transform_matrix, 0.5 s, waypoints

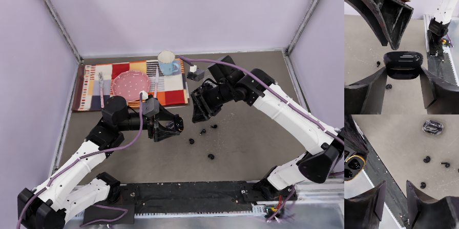R 203 -30 268, 13 66 -74, 72 -57 -39, 34. L 166 43 282, 6 -99 -9, -100 -7 4, 54. Camera -179 29 951, 50 3 -87, -1 -100 -5
right matrix: 0.680 0.722 0.128 0.203 0.484 -0.573 0.661 -0.030 0.551 -0.388 -0.739 0.268; gripper: 0.034
left matrix: 0.045 -0.997 0.064 0.166 -0.085 -0.068 -0.994 0.043 0.995 0.039 -0.088 0.282; gripper: 0.054

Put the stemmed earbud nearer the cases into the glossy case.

right matrix: 0.922 0.337 0.189 0.229 0.223 -0.864 0.452 -0.045 0.316 -0.375 -0.871 0.210
left matrix: 0.014 -1.000 0.013 0.173 0.232 -0.010 -0.973 0.039 0.972 0.017 0.232 0.289; gripper: 0.013
